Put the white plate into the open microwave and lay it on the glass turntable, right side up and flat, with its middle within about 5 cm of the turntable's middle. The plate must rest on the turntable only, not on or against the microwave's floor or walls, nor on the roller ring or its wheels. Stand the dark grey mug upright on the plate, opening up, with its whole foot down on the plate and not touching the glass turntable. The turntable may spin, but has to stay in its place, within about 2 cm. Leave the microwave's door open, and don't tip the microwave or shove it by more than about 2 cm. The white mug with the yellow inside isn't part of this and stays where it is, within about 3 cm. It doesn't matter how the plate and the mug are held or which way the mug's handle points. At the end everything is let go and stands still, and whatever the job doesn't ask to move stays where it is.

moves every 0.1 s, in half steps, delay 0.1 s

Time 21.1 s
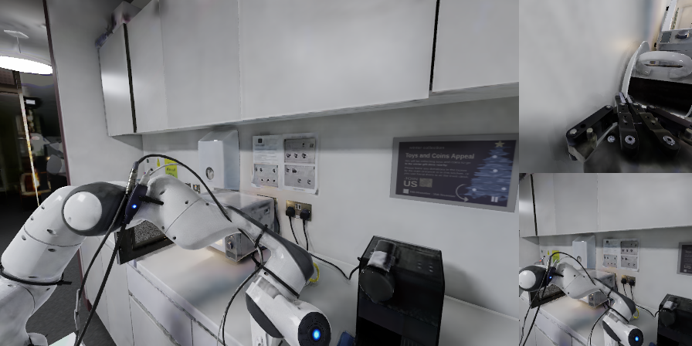C508 R510635409485554583490416553003e419534366

R427422504
R421426509505504503497
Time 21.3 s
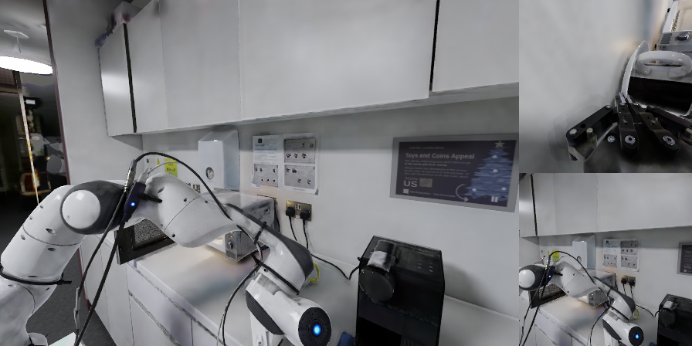C508 R509633408485555582488416554003e418533366

R403432515505506503497
R392442515505508503497
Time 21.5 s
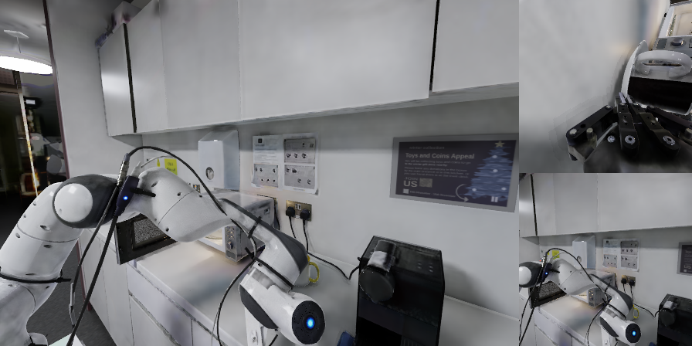C508 R504630409484555582489416553003e415529366

R393452513503510502497
R386456513504510500497
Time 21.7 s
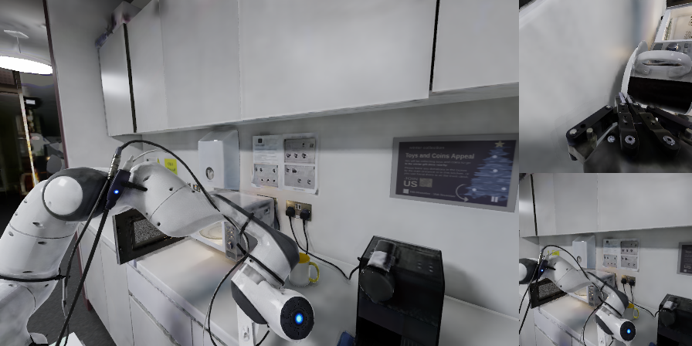C508 R499628410484554582490416553003e411526366

R382456516503510499497
R387454514506508499497
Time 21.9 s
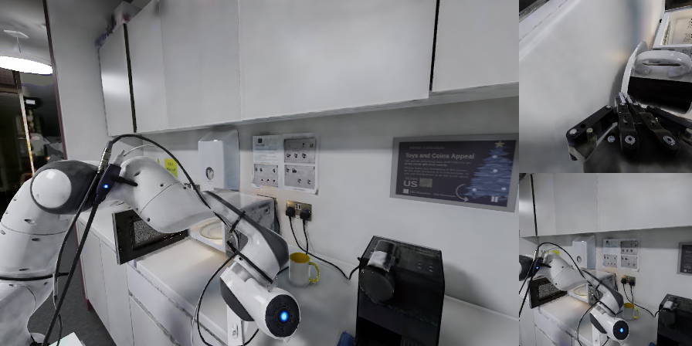C508 R493628411485555582491416554003e406522365

R385452518506508499497
R384450519506508499497
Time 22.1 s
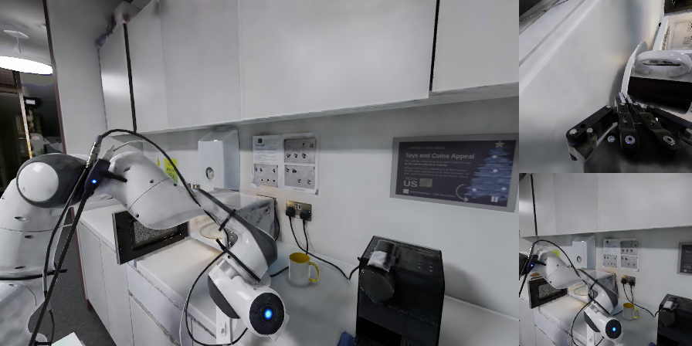C508 R486628412485555582492416554003e401518365

R390452521504510498497
R387452526505510496497
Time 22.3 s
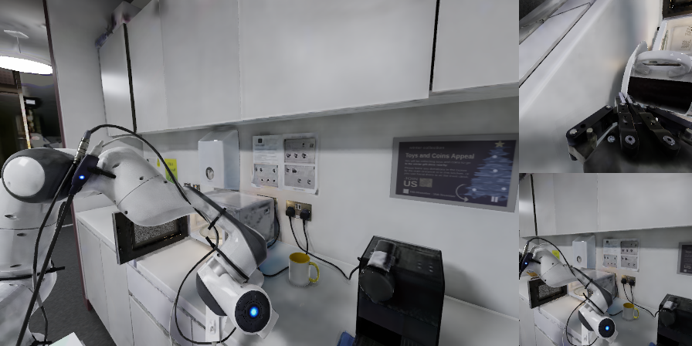C508 R480627412486555582492416554003e396515364

R385452532507510497497
R390452537507510497497
